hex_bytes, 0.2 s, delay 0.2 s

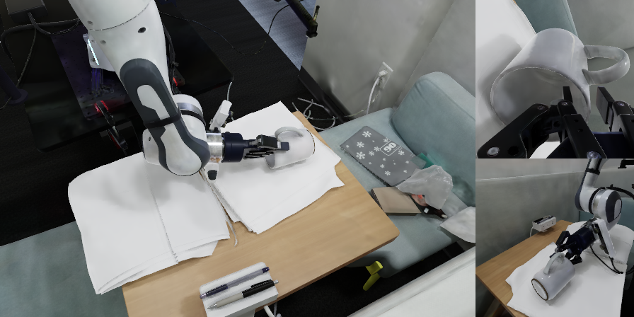R 115 634 525, 95 24 19, 29 -88 -37, 32. Camera 717, 0 79 61, 100 0 0

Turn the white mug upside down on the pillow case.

7D67CD6DF81380E7EBA43
